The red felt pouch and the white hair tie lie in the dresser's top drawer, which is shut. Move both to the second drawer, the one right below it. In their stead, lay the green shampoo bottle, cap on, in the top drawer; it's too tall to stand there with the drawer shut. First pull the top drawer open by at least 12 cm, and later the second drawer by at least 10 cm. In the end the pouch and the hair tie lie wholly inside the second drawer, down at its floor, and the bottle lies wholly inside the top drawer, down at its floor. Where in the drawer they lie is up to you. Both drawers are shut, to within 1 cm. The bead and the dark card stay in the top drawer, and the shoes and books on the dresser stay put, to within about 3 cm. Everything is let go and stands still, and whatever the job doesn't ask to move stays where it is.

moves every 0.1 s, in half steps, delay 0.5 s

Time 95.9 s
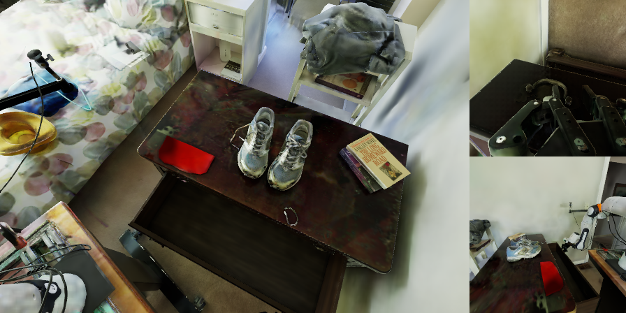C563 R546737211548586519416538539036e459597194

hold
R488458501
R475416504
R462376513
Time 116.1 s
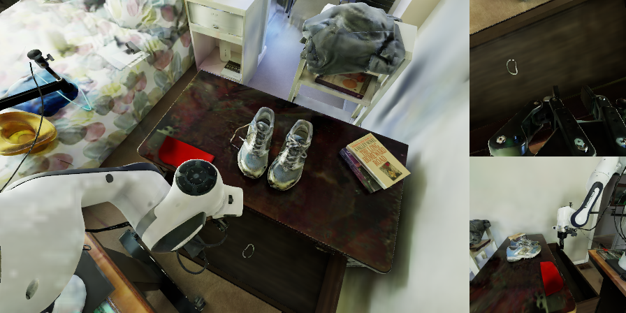C563 R483671288499600502431497572040e421524233

R509490508
R508488511
R508488514
R507490512
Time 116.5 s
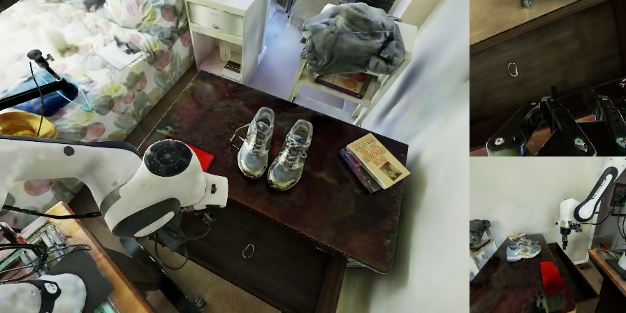C563 R478664286501600498431502572040e407519237

R505494506
hold
hold
R500500507e503500500
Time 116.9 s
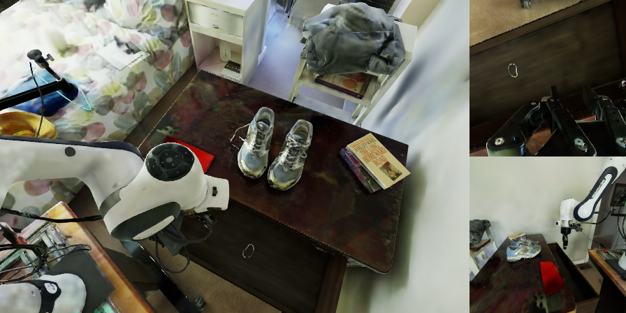C563 R478663286500600499430500571040e407519237

R506492531502496499500e510504503
R512484566504490499500e522508506
R518476604506482501500e534512512
R518472634507478502500e550520520
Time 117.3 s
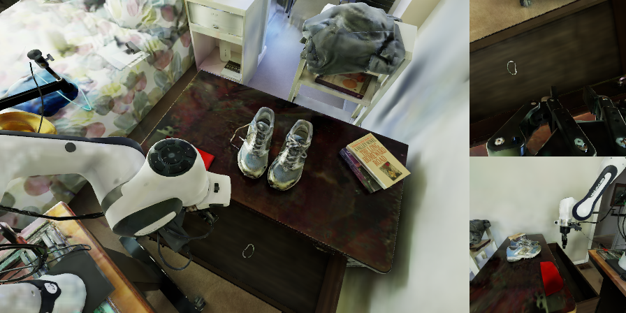C563 R479662287500600500429500571040e407519237

R517476652505476504500e563526531
R515484656501474504500e571534542
R511496652498474504500e572538553
R510506640494476502500e568542561
R507516622493480500500e561542565
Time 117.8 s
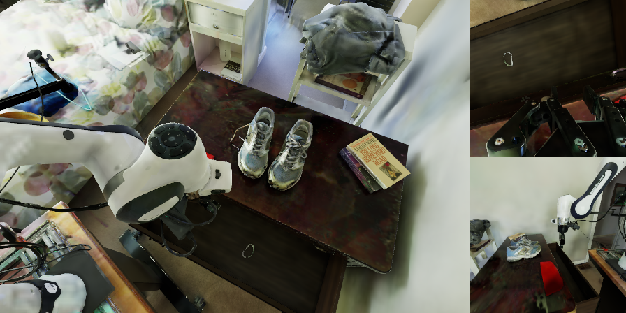C563 R481658299501600502424500566040e408519239

R507524597492486499500e550540560
R509528563492492499500e539534548
R514528532492498499500e531526534
R516528511494500499500
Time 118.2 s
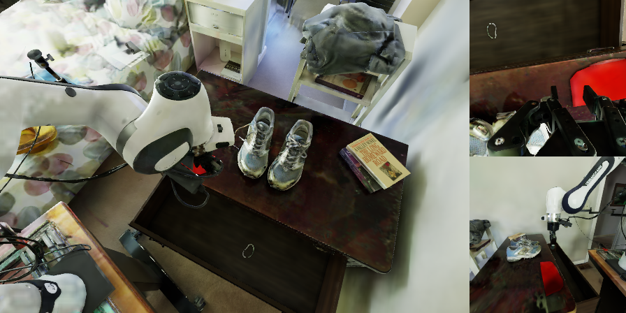C563 R480651323500600504415498553040e413522244

R516526498494502499500
R514526495494502499500
R509526496494502499500
R508524497
